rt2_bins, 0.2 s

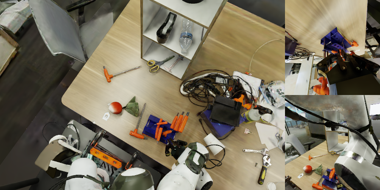R 389 -216 116, 31 60 -74, -83 55 10, 9. Camera 251 -115 1345, 22 13 -97, 54 -84 1

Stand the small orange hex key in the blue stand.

0 139 133 130 128 128 127 253
